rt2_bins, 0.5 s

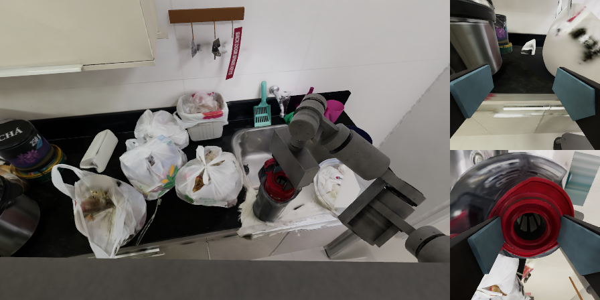R 431 -186 448, 0 1 -100, -94 -35 0, 58. L 175 542 332, 96 14 -23, 14 -99 0, 72. Base. Camera 70 -1 1014, 64 -1 -77, 1 -100 1

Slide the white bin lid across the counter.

0 128 128 128 128 128 128 27 128 128 128 128 128 128 30 128 128 128
